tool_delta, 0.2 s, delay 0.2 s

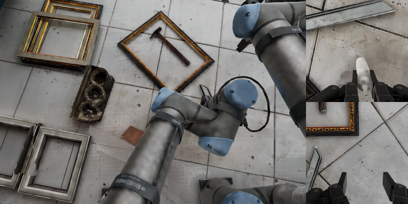R 390 618 404, 0 100 -1, 75 0 66, 56. L 232 718 133, -1 100 -1, 12 -1 -99, 18. Camera 830, 4 97 26, 100 -4 0

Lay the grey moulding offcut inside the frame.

R467429548500500518502 L417524490501501499499
